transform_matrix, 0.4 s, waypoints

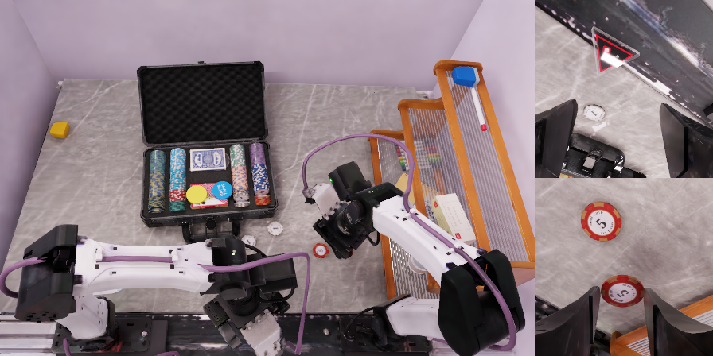R 189 -223 63, 14 15 -98, 72 -69 -1, 39. L 37 10 105, -19 -16 -97, -59 80 -2, 77. Camera -166 1 953, 52 -5 -86, -1 -100 5
right matrix: 0.679 0.721 0.140 0.189 0.704 -0.693 0.153 -0.223 0.207 -0.005 -0.978 0.063; gripper: 0.039
left matrix: -0.782 -0.594 -0.185 0.037 -0.573 0.804 -0.161 0.010 0.245 -0.020 -0.969 0.105; gripper: 0.077

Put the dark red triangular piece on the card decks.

right matrix: 0.677 0.721 0.147 0.189 0.705 -0.693 0.149 -0.223 0.209 0.003 -0.978 0.063; gripper: 0.026
left matrix: -0.785 -0.591 -0.186 0.032 -0.571 0.807 -0.155 0.002 0.241 -0.015 -0.970 0.061; gripper: 0.078
